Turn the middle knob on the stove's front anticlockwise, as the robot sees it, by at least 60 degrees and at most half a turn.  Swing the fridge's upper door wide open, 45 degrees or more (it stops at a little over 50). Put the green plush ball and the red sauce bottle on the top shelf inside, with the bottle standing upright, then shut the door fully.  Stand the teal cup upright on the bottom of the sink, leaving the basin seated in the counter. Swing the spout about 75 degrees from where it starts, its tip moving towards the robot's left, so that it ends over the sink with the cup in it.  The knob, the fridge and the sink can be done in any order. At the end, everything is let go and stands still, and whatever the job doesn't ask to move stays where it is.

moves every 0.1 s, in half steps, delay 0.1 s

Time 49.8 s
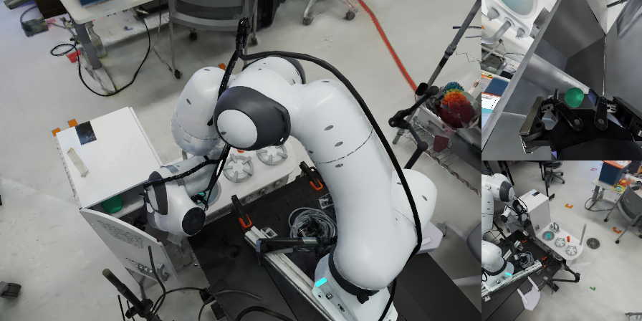C556 R418751376438564545461524411073e511608353

R602452480497518508500
R604444487495526510500
R606438495494534513500
R601440499494534513500
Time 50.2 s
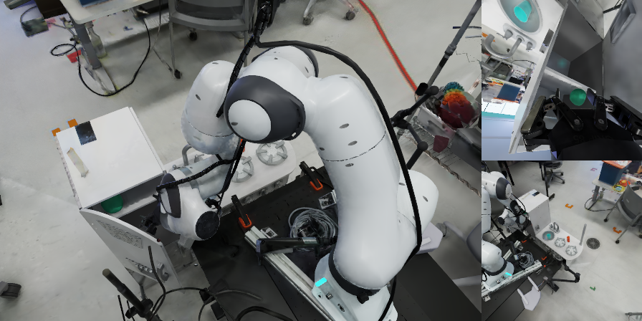C556 R431747374442565549450519416070e516601352

R601434506495540515500e561428476
R604428513493546516500e568428476
R609426520494552517500
R615424524494554517500
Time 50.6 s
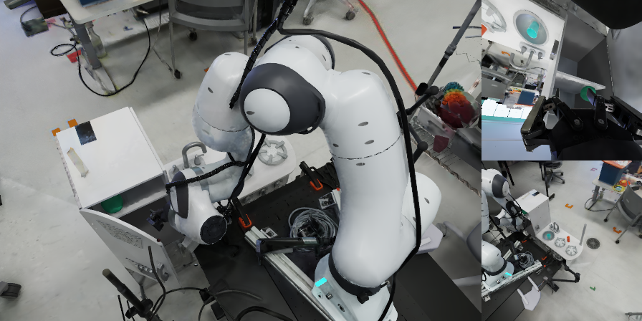C556 R441741376450566556432511427070e522594350

R613426531496556517500
R613428536498556516500
R607436548499556515500e561446470
R605446560503556514500e557456480
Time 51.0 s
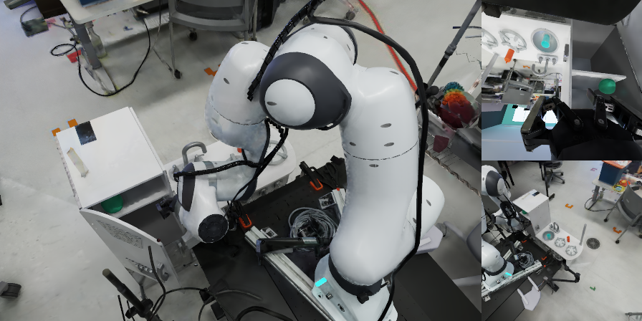C556 R453734382463567565415504448070e528588348

R587460548504542509500
R582472556505540507500
R578478562507540506500
R571480560507538506500
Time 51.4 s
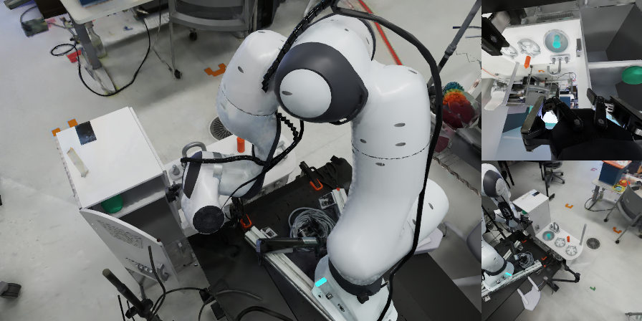C556 R461731391476567570406501467070e533586349

R566484569506538504500
R563486579506540504500e519502521
R560490582507540502500e516506526
R561496584507540502500
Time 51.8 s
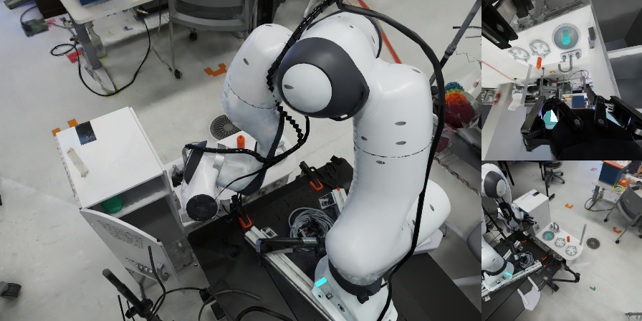C556 R468730402489566574401499485070e535586351

R559506584506540498500
R556510577505538496500
R555512580505538496500
R556512583505540496500
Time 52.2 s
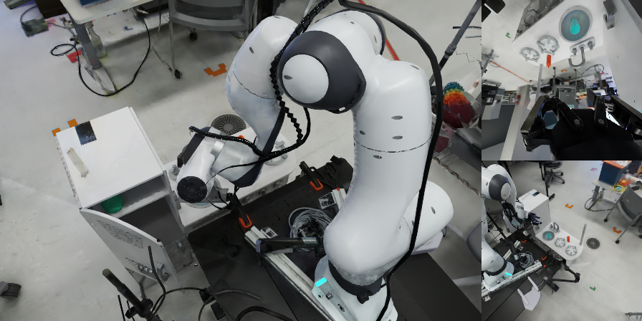C556 R473729413501566575400498502070e536588355

R555512580505538496500
R555516581502536495500
R555522581502536495500
R558526583504536494500
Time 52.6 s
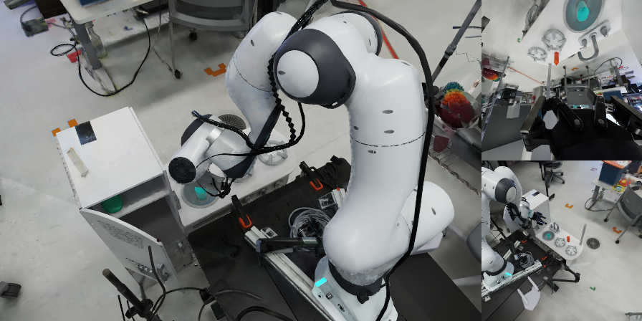C556 R480731427516566573403498523070e536592361

R547522559504526494500e503536540
R543534554504520494500e500542543
R544546552504518494500
R546554557504518494500
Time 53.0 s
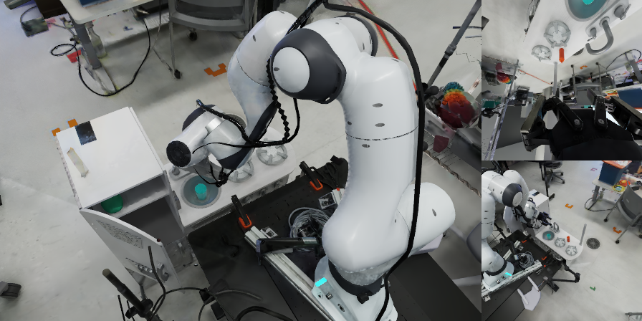C556 R484734437524566571406498533070e536597367

R540546547504514494500
R535556544504508494500
R532564543504502494500
R533574547506498493500
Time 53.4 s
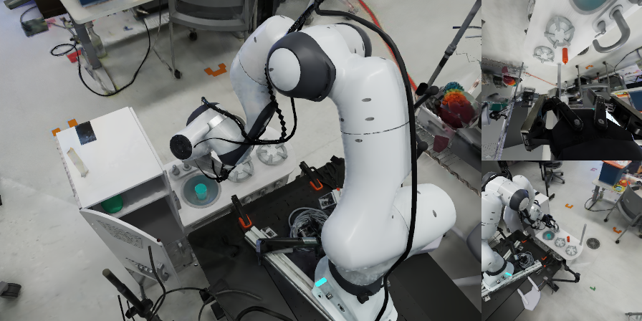C556 R489743445529567568408499540070e536605373

R528562538506496493500
R525568535505494496500
R520574535506492498500
R522580539504492500500e506570538
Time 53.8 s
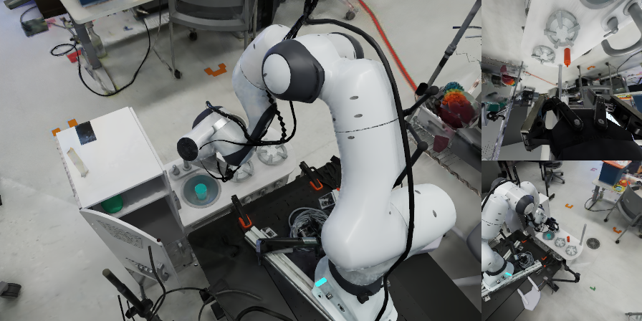C556 R492753451530566569408502538070e536613378

R518568529504494500500e509558535
R519574531505494502500
R517576532505492502500
R514584535506490504500
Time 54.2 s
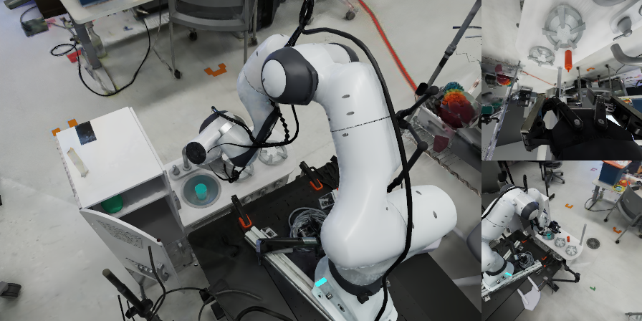C556 R495763456528565570406503535070e537623383

R511570528504492505500
R513572529504494505500
R512574532505492502500e516572524
R513574534505492502500e518576523
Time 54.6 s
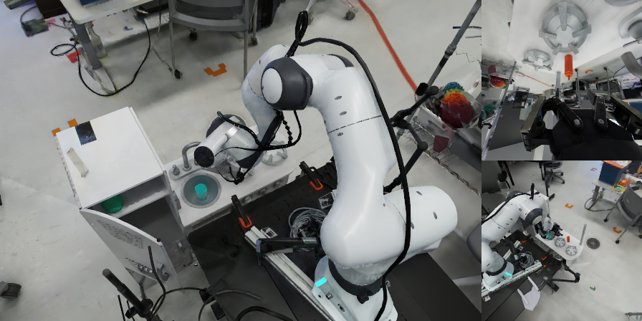C556 R498773460526566571405502532070e538631386

R511566528505494502500
R509560522503494503500
R501548519503494503500
R498540516503494503500
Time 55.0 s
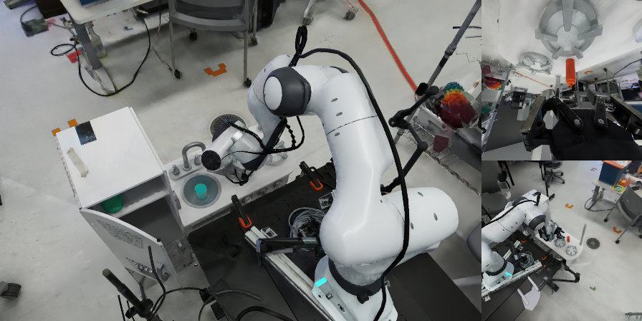C556 R500783465524565572405502530070e540641389

R499532513503494503500e516538509
R500528511503492501500e518532508
R500522506503494501500
R501520504503494501500
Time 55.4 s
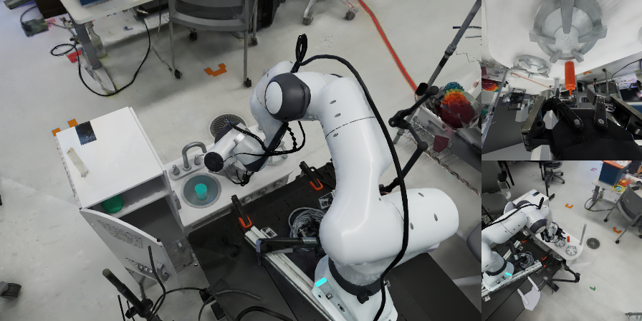C556 R501787467523565572404501529070e541646390

R497516503503494501500
R495516504502494499500
R495516504502494499500
R496512500502494499500e515516505
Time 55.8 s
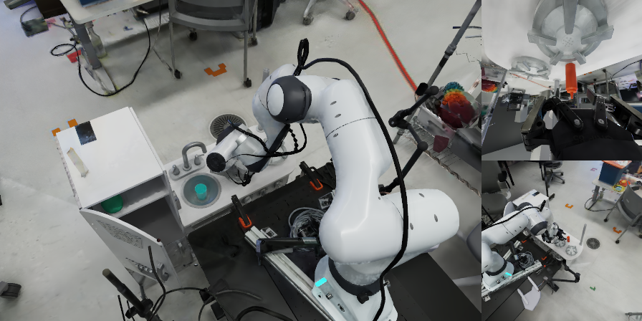C556 R502790469522565573404501529070e543649391

R497508497503494501500e515512505
R496504495
R499500496
R496498495
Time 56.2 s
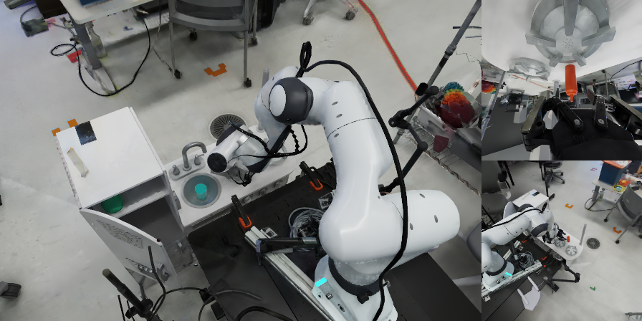C556 R502791470521566572404500528070e544651391

R493498494
R495498493
R500498494
R504496494
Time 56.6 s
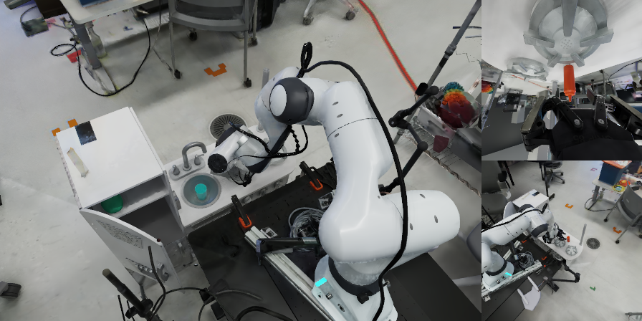C556 R500792469520565573403500526070e544651391

R507496495
R505496496
R505496496
R503496497
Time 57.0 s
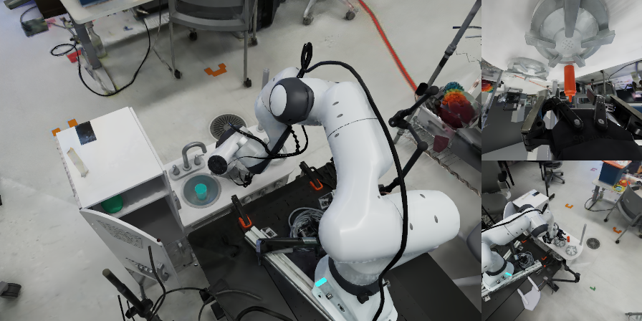C556 R501792469520565574403501526070e544651391

R502494499
R500494500
R500494500
R500494500
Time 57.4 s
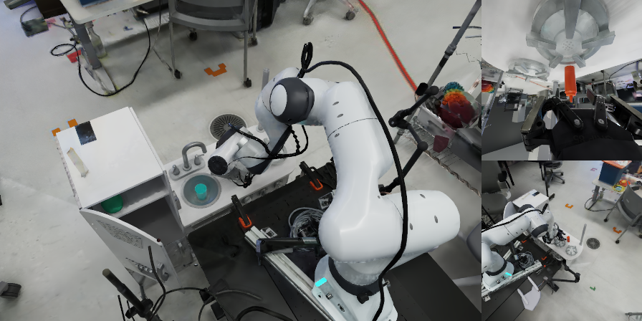C556 R501792469520565574404500527070e544651391

R500494500
R501494502
R500496500
hold
hold
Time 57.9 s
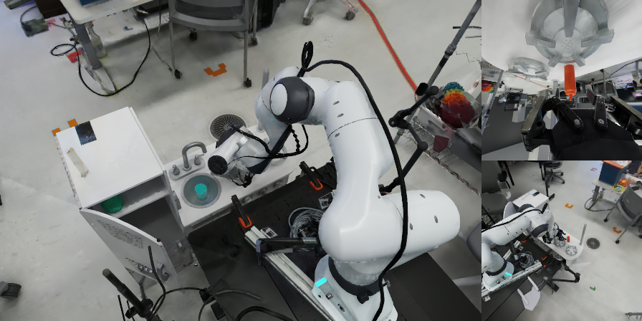C556 R501791469520564574404500526070e544650391

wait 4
R504510509
R506520515
R509542529
R508564542
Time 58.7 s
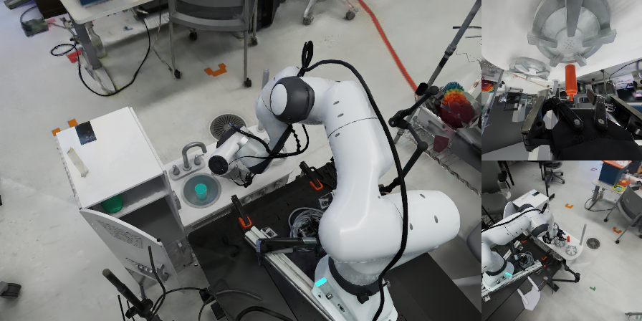C556 R502791469521564574404500527070e544652391

R506578547
R501588547
R497582542
R495570536
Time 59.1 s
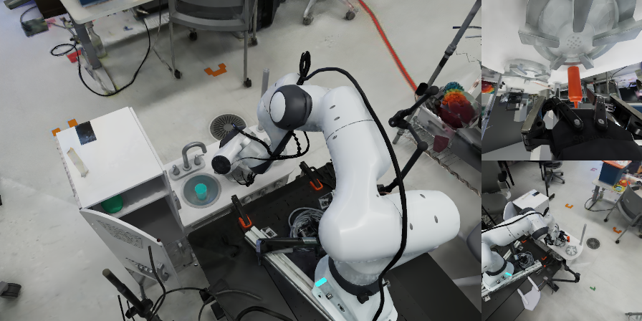C556 R505797474521563574404499528070e545658391

R493558531
R491548527
R491538521497496499500
R489532515497494499500
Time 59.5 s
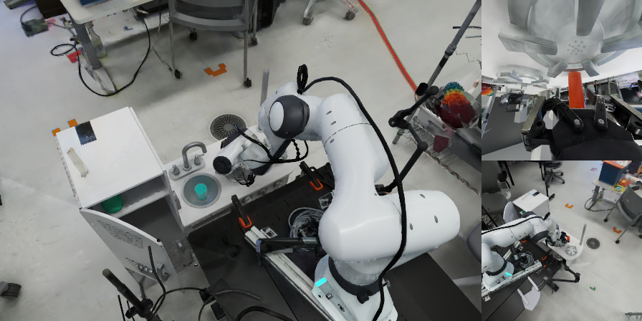C556 R505802477522563574404499529070e545665390

R488528509497494499460
R488524507497494499460
R488522507495494498460
R487522505496496500460
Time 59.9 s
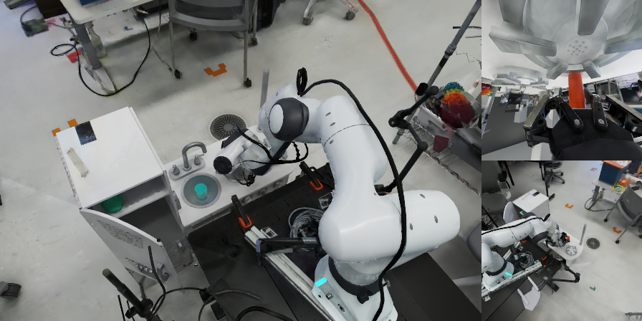C556 R505804478521564574404499528047e545667390

R490518508497498499460e488522492
R495510508500500500464
R498510505500500500467
R502510499498502501467
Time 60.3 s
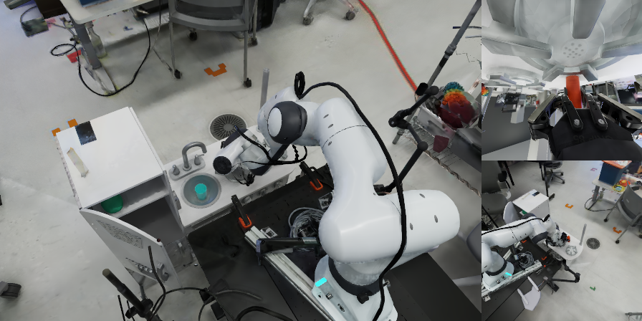C556 R504805479520563575403500525033e544668389

R504510499498502501467
R505510496
R505510496
R505510496
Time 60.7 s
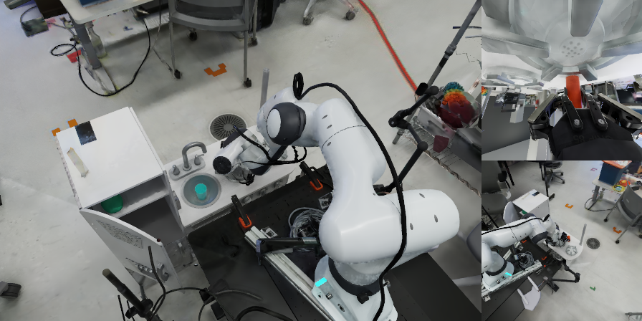C556 R503805479519563575403500525032e544668389

R505510496
R507500495
R506490493
R506468493
R506446493
R506430493
R509418495
R512430493
R515446490
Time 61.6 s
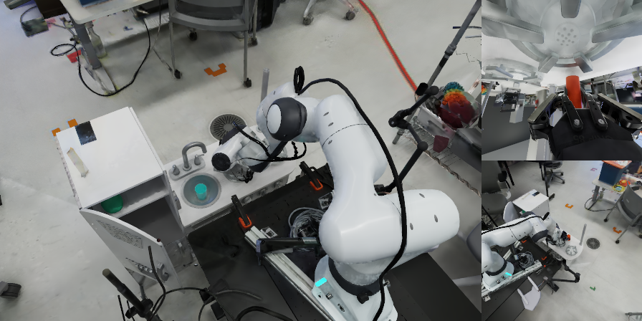C556 R502800480519563575403499525032e544665390

R520464486
R520474486
R521476488
R519474493
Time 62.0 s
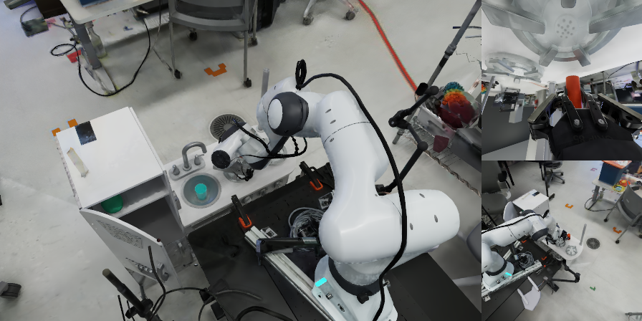C556 R502797480519564575403500525032e544660391

R517474493
R511482489
R507494484
R502504484
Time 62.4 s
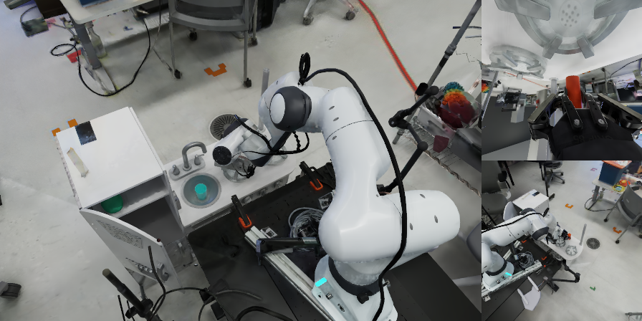C556 R504793480520564574403500526032e545657391

R500506489
R499506496
R497504503
R494502507
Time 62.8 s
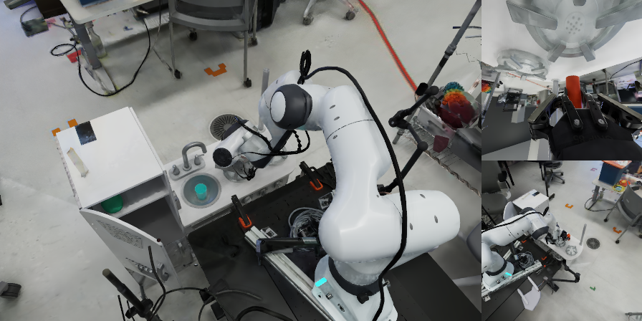C556 R505794478520565574404500526032e545656391

R494502507
R494502507
R494502507
R494502507
R496502506
R497504503
R499506503
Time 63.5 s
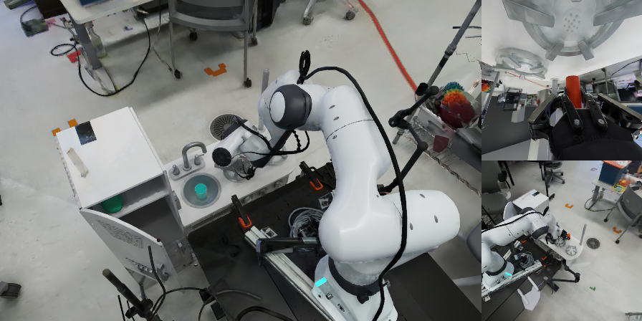C556 R504793479520564574404500526032e545656391

R500506500
R502508499
R502506499
R500504500
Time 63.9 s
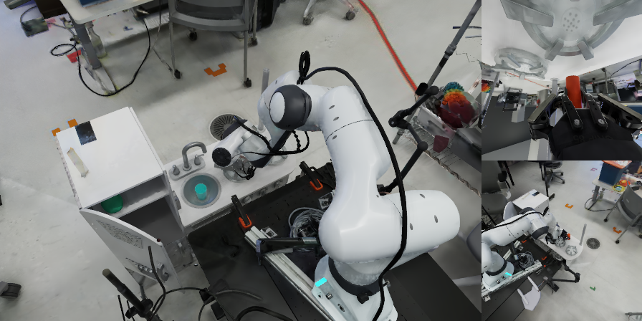C556 R504794479520564574404500526032e545656391

hold
hold
hold
hold
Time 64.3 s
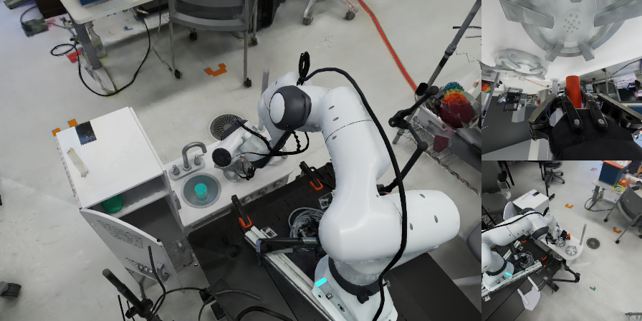C556 R504794479520564574404500527032e545655391

hold
R499484498
R499466498
R494426485497502499490
R489390472
R481362441497506499490
R480346416497510497490
R493380421498508494490
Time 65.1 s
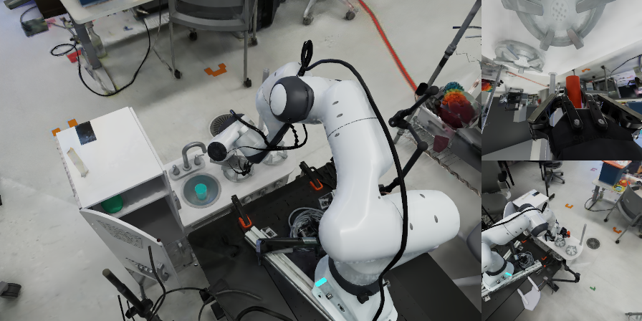C556 R499781477521564574404498530032e544646391

R497380409498508494490
R498380402498510494490
R494368391499512496490
R488352387499512498490e510358455
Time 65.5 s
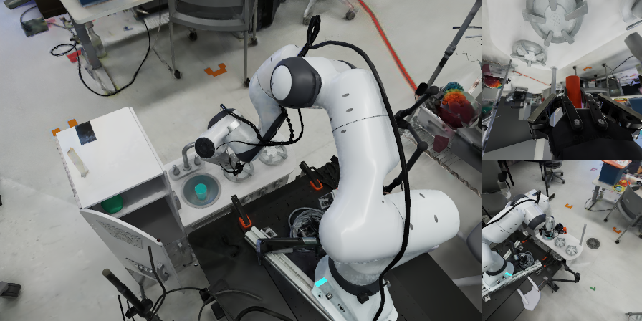C556 R495767466526565572406499534032e543631388

R497382411501508497490e513386463
R499382410501508497490
R504382406501510497490
R496378390499504498490
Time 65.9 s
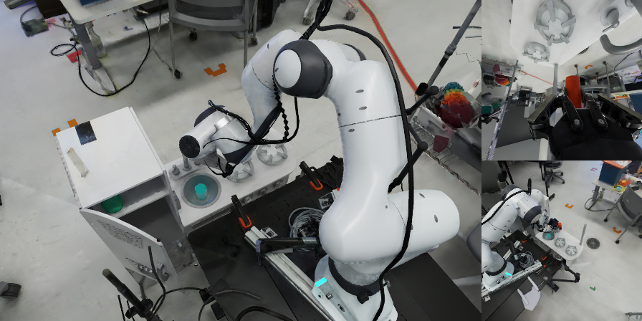C556 R490753456528565571407499538032e542619384

R485372379501498497490
R486390381501488497490
R492410387503482497490
R497430394503478497490
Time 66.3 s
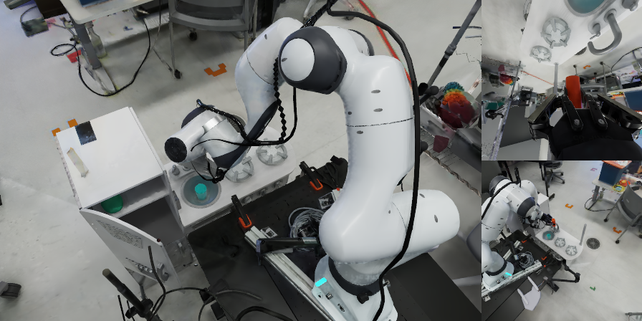C556 R483739441526566570407499536032e542607377

R509450419503484497490
R504460421503478497490
R494466419503470497490
R484468416504466499490
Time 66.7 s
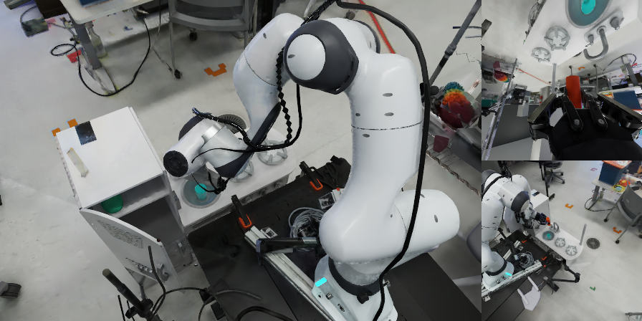C556 R480735429521566573404500527032e542600372

R477470408504460500490
R476470404503458501490
R478470410503460501490e516452457
R480470409503458501490e516454459
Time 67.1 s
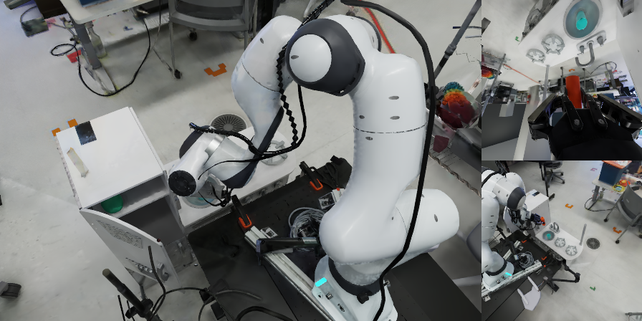C556 R475734417508565575401501510032e541596368

R480472409503458501490
R484474414503460501490
R484476414503460501490
R480476411503458501490
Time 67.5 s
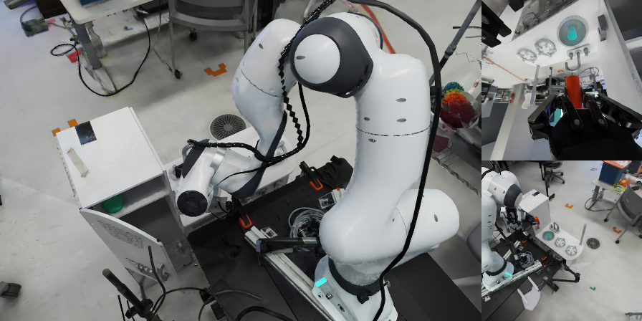C556 R469732404494565576400501491032e541593365

R481476417503460501490
R474478416503456501490e514470471
R467480416503454501490e513476478
R474484428503460501490
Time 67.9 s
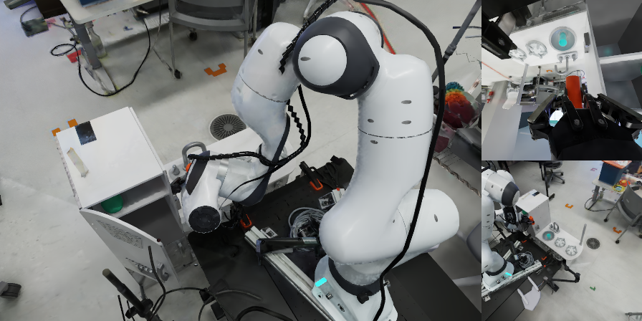C556 R462731390477565573405500469032e541591362

R470494434500458500490
R462500435500454500490
R470502450501460497490
R459512450501456497490
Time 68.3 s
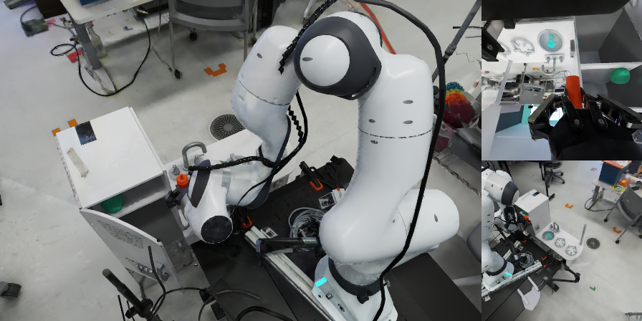C556 R456731382462564567412499452032e540591362

R447522448501452497490e500530534
R457522457500460496490e500528532
R448532460499458496490
R438536462499454496490
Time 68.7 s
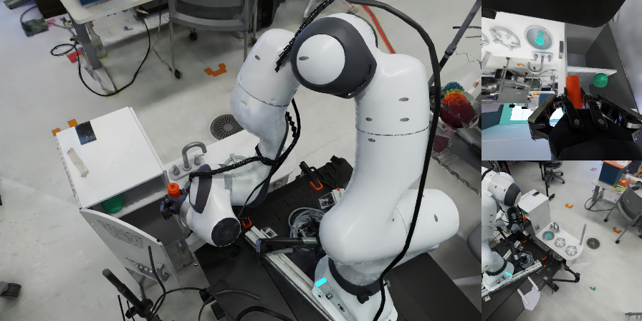C556 R449733375450563560423499437032e539594365

R448530471499462496490
R440536478499464496490
R429540478500464496490
R433536481500468496490
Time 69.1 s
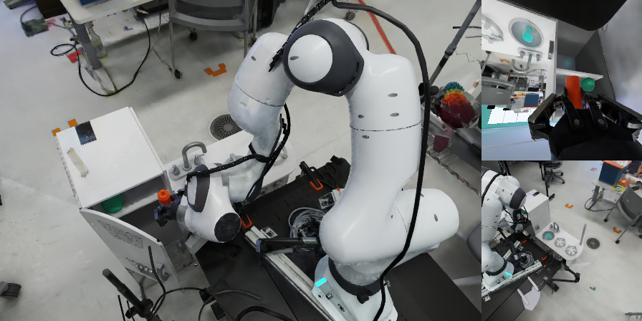C556 R440737372441563550435499424032e537600369

R430540502500482496490
R428542519499496496490
R440536523
R440538534499508496490
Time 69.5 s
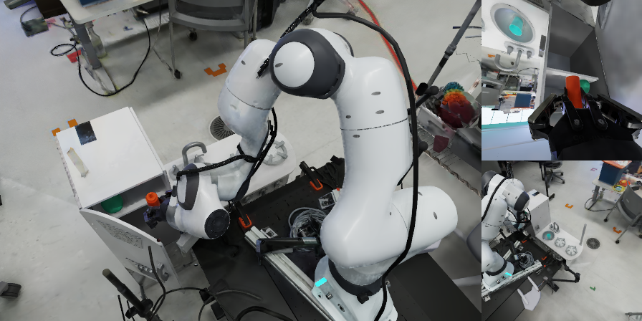C556 R431742374439563548438500422032e533607373

R444540543499516496490
R455532539499516496490
R456528541500518496490
R460526539500516496490
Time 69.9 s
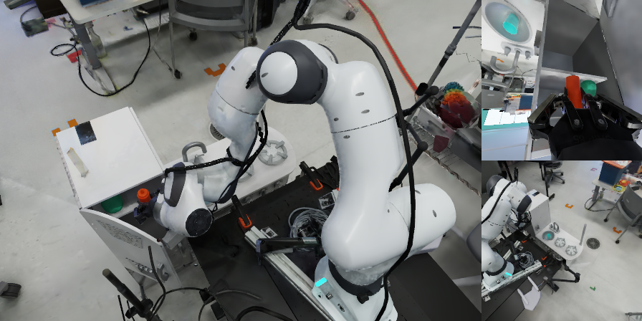C556 R424746380444564552431499428032e528614375

R469518531501514497490
R471516531501512497490
R477512528503512497490
R482510524503508497490
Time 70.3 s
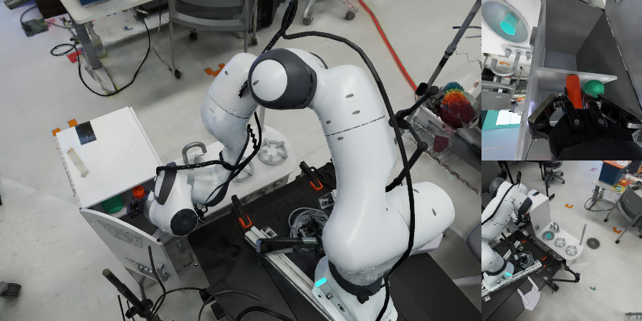C556 R419749385448564556426498433032e525619375

R485506521503508497490
R486504518503506497490
R488504518502506495490
R488502518502506495490
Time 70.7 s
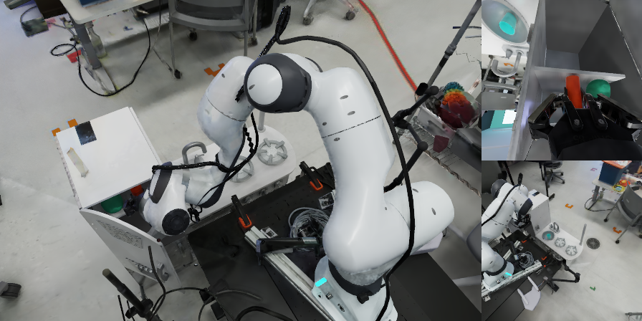C556 R417750387450564558423498436032e524621375

R490502513
R491504510
R493508509503502497490
R497508508
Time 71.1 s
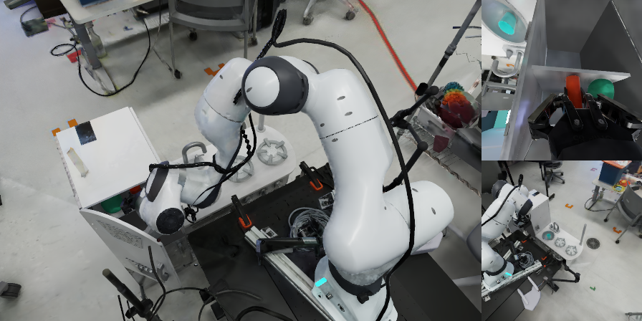C556 R416750389452564559422499438032e523623375

R500506504
R503506503
R503506501
R504506500
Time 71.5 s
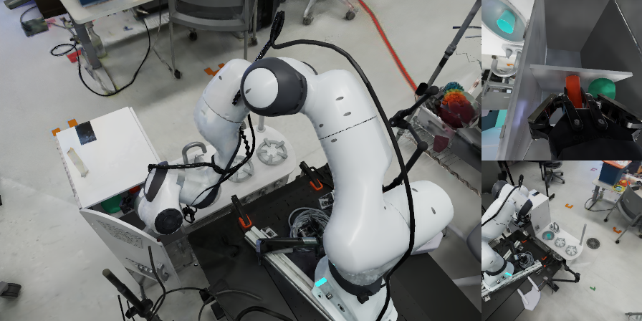C556 R415750390452564560421499438032e522623375

R504506500
R504506500
R504506500
R504506500
R505506502
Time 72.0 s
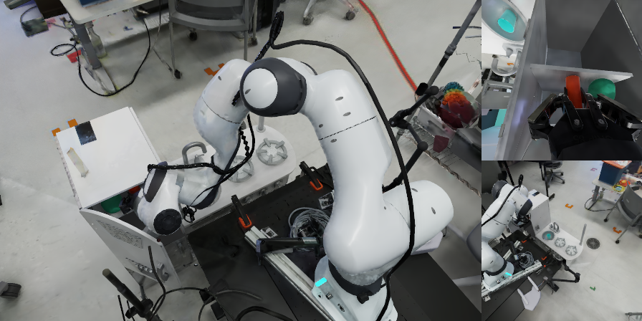C556 R415751390452564560421500438032e522623375

R505506502
R505506502
R504506500498502501520
R504506500498502501520
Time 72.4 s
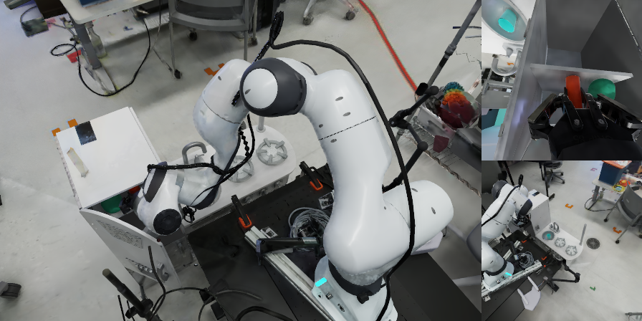C556 R415751390453564560421500438032e522623375

R504506500498502501520
R503502501500500500514
R494492500
R492484501
